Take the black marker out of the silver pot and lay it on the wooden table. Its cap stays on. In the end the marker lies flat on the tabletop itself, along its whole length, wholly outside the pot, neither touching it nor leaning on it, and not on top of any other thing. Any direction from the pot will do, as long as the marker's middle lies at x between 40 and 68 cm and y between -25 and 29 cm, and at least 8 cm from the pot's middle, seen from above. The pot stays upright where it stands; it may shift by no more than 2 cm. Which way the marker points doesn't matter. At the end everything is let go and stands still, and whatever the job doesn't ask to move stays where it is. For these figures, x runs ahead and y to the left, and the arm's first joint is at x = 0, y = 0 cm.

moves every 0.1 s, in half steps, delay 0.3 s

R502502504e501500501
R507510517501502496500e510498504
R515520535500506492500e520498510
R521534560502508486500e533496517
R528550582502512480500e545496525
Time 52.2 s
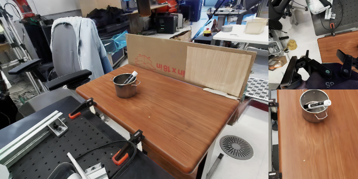C532 R511508310508596475450526583087e402411276

R529564602503512476500e556496534
R524574619507514474500e562498542
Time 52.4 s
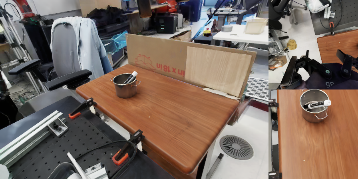C532 R512509313509597476452526584087e403411276

R515584635511514473500e563500549
R503588646516516474500e565502556
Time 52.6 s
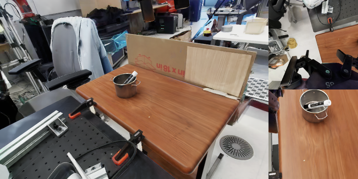C532 R513513321514596476456527586087e407411278

R488594654519516476500e563506562
R473596659523514480500e561510566
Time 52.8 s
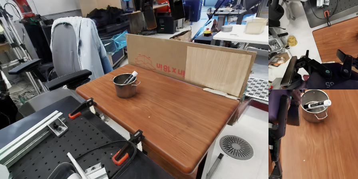C532 R515519331520596479461528588087e411411281

R457598658526514483500e556512569
R443596650528512487500e550516570
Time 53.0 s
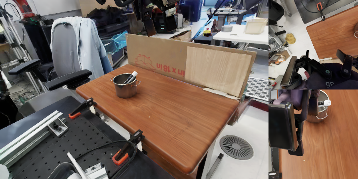C532 R514526343525595482466526590087e416411286

R432592638529512491500e543518569
R426584624528512496500e537518563
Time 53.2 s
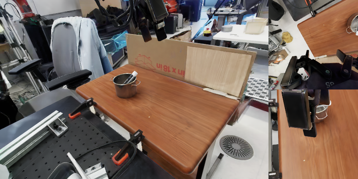C532 R510533355529595488470521593087e420412291

R425574604525510499500e530518557
R429562587523508502500e522516550
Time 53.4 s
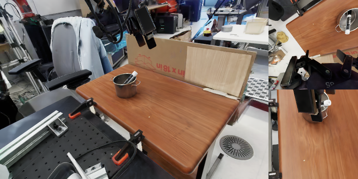C532 R505541367531595494473515595087e423413296

R444548565519508503500e516514539
R465532539513506501500e510510525
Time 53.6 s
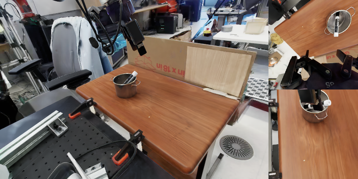C532 R498547376531595500475509597087e426414300

R487516518508504500500e506506514
R500506506
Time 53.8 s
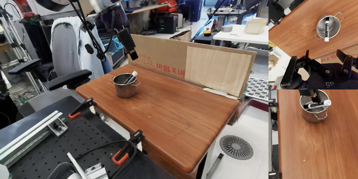C532 R492551382530595504477503597087e427415304

R506500500
R506498500
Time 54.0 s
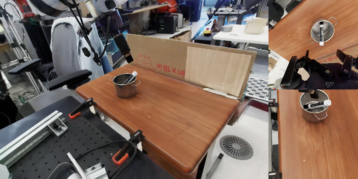C532 R490553384530595505478501598087e428416306

hold
hold
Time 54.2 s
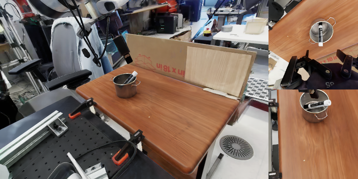C532 R490553384530595506478501598087e428416306

hold
hold
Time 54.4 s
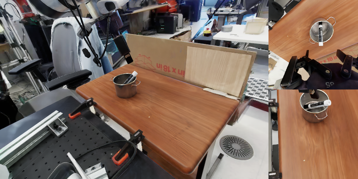C532 R491553384530595506478500598087e428416306

hold
hold
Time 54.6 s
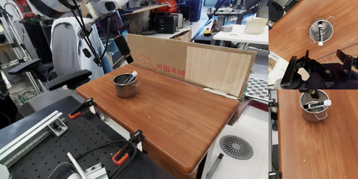C532 R491553385530595507479500598087e428416306

hold
hold
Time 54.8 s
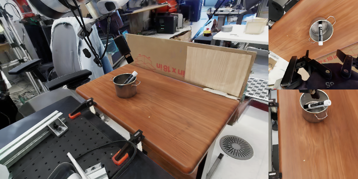C532 R491553385530595507479500598087e428416306

R503524503500500500470
R506544505500500500470
R506554508499500501473
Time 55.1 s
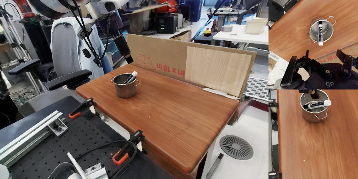C532 R491553385530595507479500598087e428416306

R510558509499500501471
R515550513499500501480
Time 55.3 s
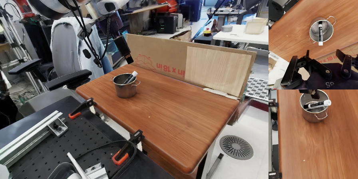C532 R491555384531595507478500598076e429417307

R518542516500500500489
R519534517
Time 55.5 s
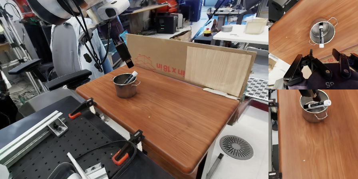C532 R490559384530595507478500598058e430418309

R516528518
R516524518
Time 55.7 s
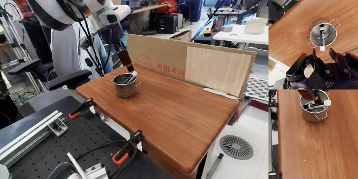C532 R491562384529595507478500598046e432419311

R516520515
R516520515
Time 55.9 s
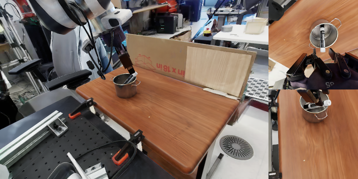C532 R491565384529595507478500598046e434420313

R516522515
R515518513
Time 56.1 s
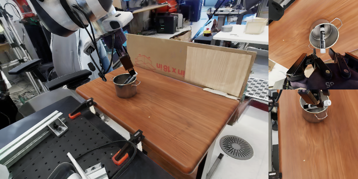C532 R492566385529595507478500598046e434421314

R513512512
R513508512
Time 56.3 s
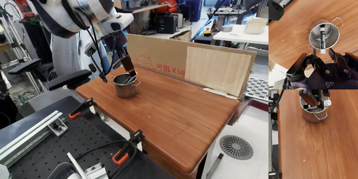C532 R492567385529595507478500598046e435422315

R511504512
R511502512
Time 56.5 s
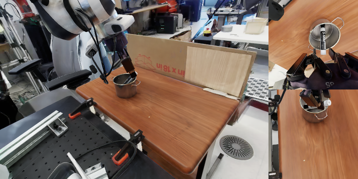C532 R492568385529595507478500598046e436423316

R509502511
R509502508
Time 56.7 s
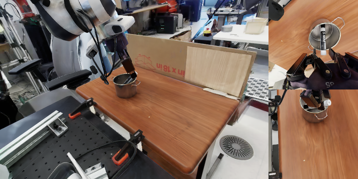C532 R493569385529595507478500598046e436423317

R506502505
R504502501
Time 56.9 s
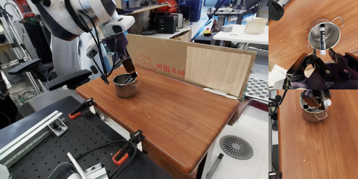C532 R493569386530595507478499598046e436423317

hold
hold
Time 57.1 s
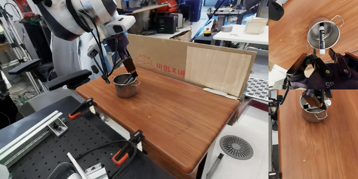C532 R494569386530595507478499598046e436423317

hold
hold
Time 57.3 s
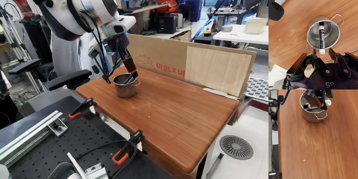C532 R494569387530595507478500598046e436424318

R500498497499500499460
R500498497499500499460
R499498499499502499460
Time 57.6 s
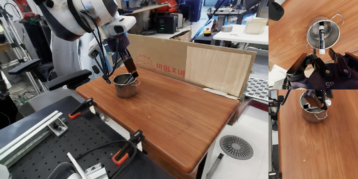C532 R494569387530595507478500598046e437424318

R499498499499502499466
R499498499499500499475
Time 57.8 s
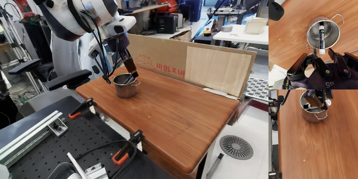C532 R494569387530595507478500598035e437424318

R500498497497500500484
R500498497499500501485
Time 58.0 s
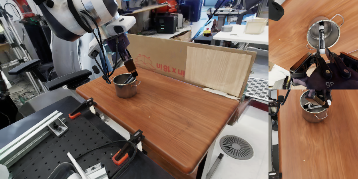C532 R494569387530595507479500598017e436424318

R500498497499500501485
R499498499500500500485
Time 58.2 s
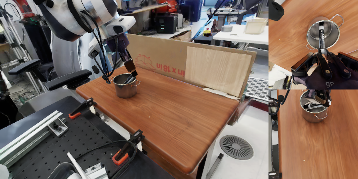C532 R494569387530595507479500598015e436424318

hold
hold
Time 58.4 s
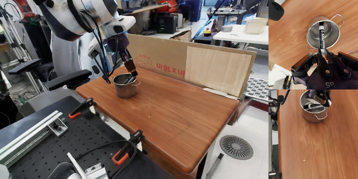C532 R494569387531595506479500598015e436424318

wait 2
R503476500
R507452501
R513416501499500504490
R517388502499498510490
R530386484496498523490
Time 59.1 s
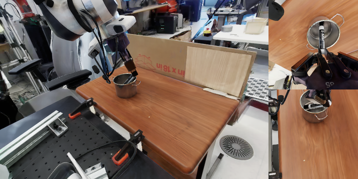C532 R494568387531595506479501598015e436423317

R541398467493496534490
R551438446492496541490
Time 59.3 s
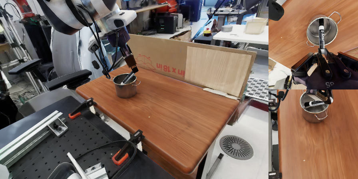C532 R496561387529596505480501598015e434421313

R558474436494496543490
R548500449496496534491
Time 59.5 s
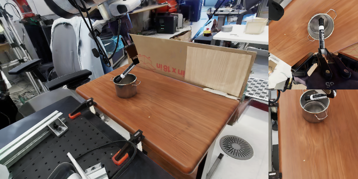C532 R498552385521598503481501598015e432418309

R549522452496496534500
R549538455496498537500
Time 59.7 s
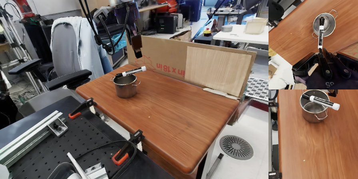C532 R502548380510600500480502598000e432417306

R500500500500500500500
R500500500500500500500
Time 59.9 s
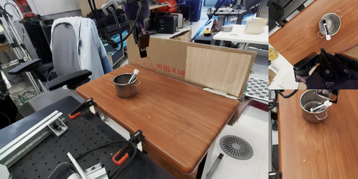C532 R505548374502600499480502598000e434418305

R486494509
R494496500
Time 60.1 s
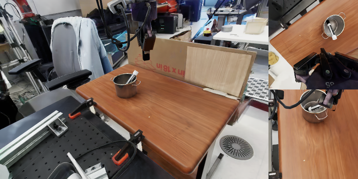C532 R507549371495600497480502598000e436418305

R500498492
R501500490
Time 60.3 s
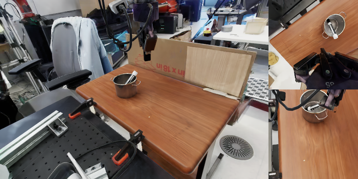C532 R506549373496600498478502598000e436419305

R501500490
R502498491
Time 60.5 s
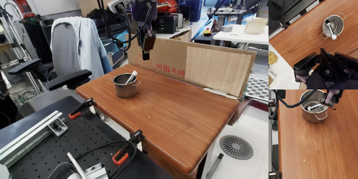C532 R505549373496600497478502598000e436418305

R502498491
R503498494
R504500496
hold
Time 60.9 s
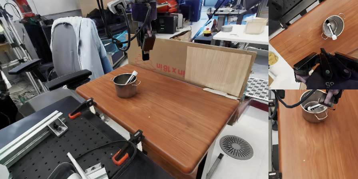C532 R505549372496600497479502598000e436418305

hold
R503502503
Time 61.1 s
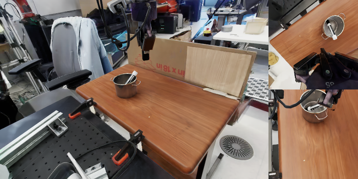C532 R505548372496600497479502598000e435418305

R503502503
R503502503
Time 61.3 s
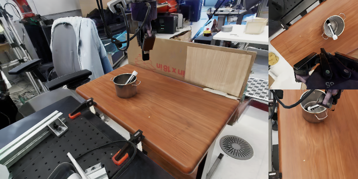C532 R505548372496600498480502598000e435418305

R489508515502494491531
R474514525506488484531
R454520539510482477540
R436524547511478473535
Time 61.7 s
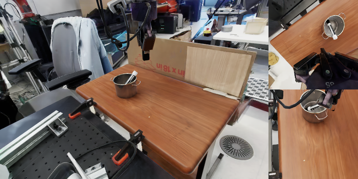C532 R506548372497600498479501598003e435418305

R426528552513476468526
R426532552514474467518
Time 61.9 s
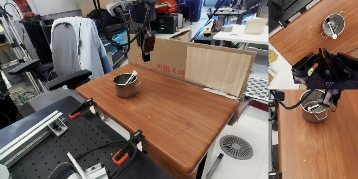C532 R505550375503600500475500597020e434418305

R445522534510482477509
R464530524509484478500
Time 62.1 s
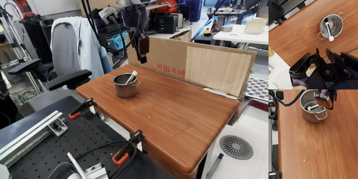C532 R500553379512599504469500595037e432417305

R488534519507486480500
R499532516506488484500
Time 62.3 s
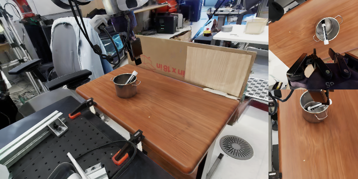C532 R494555383519598508463499593047e431417306

R505542515504494493500
R511544515
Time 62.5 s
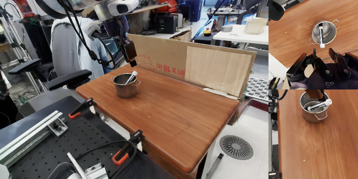C532 R492557384525596511459500591047e431417307

R515544516
R519540517500498497500
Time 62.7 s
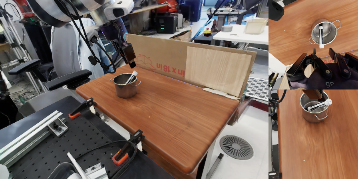C532 R491559384527595514457500590047e432418308

R522534520
R524530519
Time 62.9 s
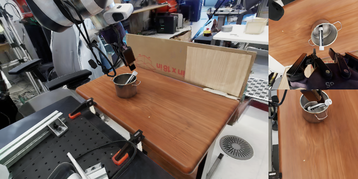C532 R491561384527595514457499590047e433419309

R524528519
R524528519
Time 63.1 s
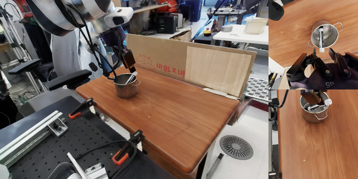C532 R491563384527595514456499590047e434420311

R524530519
R522526517
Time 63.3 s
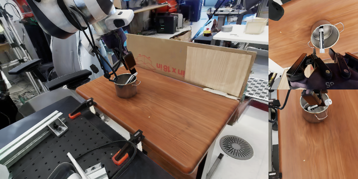C532 R491565385527595515456499590047e435421312

R521520516
R519514515
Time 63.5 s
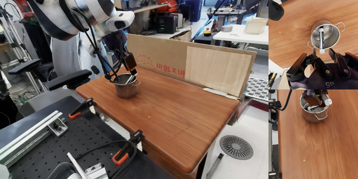C532 R492566385527595515456499590047e436421313

R519512515
R518510513
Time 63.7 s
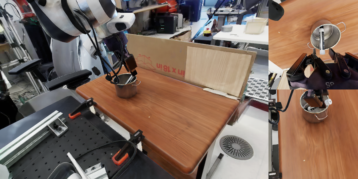C532 R492567385527595515456499590047e436422314

R519510512
R515510511
